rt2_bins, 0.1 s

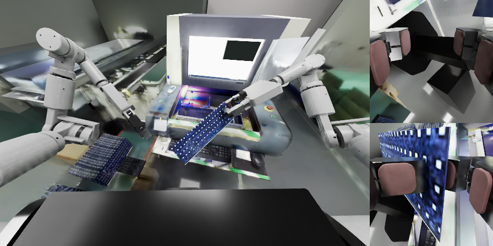R 486 -195 532, -13 82 -56, 93 -10 -36, 0. L 386 198 467, -41 -54 -74, -56 -48 67, 77. Base. Camera 59 -2 928, 67 -2 -74, -1 -100 1

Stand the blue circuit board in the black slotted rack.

0 118 137 126 126 125 139 255 125 111 131 118 133 127 63 128 128 128
